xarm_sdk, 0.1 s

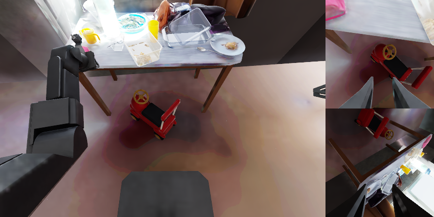R 496 -528 190, 38 64 -66, -9 74 67, 38. L 711 344 113, 58 -8 -81, 10 -98 17, 27. Base. Camera 217 23 558, 50 -1 -86, -1 -100 1
right.set_servo_cartesian([496.2, -527.6, 189.7, 134.9, 19.8, 168.0])
right.set_gripper_position(320)
left.set_servo_cartesian([711.4, 343.6, 112.9, 167.9, -34.3, 12.7])
left.set_gripper_position(230)
base.move(0.0, 0.0, 0.0)

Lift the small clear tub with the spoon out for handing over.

right.set_servo_cartesian([496.3, -527.5, 189.8, 134.8, 19.7, 168.0])
right.set_gripper_position(319)
left.set_servo_cartesian([711.4, 343.5, 112.9, 168.0, -34.2, 12.6])
base.move(10.1, 1.3, 0.0)
